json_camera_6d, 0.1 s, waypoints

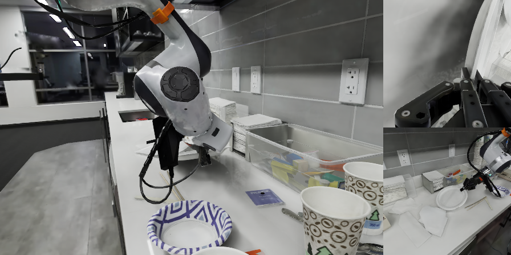R 38 77 728, 17 45 88, -21 -85 48, 8. Camera 302, -4 -97 -22
{"arm": {"position": [0.038, 0.077, 0.728], "rotation": [-0.963, 0.264, 0.053, -0.208, -0.852, 0.480], "gripper": 0.008}}

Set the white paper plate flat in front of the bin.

{"arm": {"position": [0.054, 0.082, 0.736], "rotation": [-0.960, 0.272, 0.065, -0.210, -0.855, 0.474], "gripper": 0.000}}
